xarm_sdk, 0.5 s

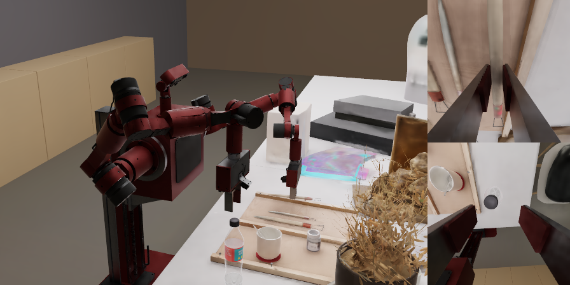R 407 -319 307, -1 -1 -100, -5 -100 1, 55. L 473 292 61, 1 0 -100, -8 100 0, 14. Base. Head 1 47. Camera 808 -1526 962, -34 88 -34, 93 36 0
right.set_servo_cartesian([407.3, -319.0, 306.7, 179.3, 0.3, -3.0])
right.set_gripper_position(504)
left.set_servo_cartesian([473.3, 292.4, 60.9, -179.9, 0.6, -175.5])
left.set_gripper_position(126)
base.move(0.0, 0.0, 0.0)
head.move(0.9, 46.9)

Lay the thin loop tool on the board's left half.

right.set_servo_cartesian([407.2, -319.0, 306.6, 179.3, 0.2, -3.0])
right.set_gripper_position(501)
left.set_servo_cartesian([471.7, 282.3, 21.9, -179.8, 0.1, -180.8])
left.set_gripper_position(0)
head.move(0.9, 46.8)
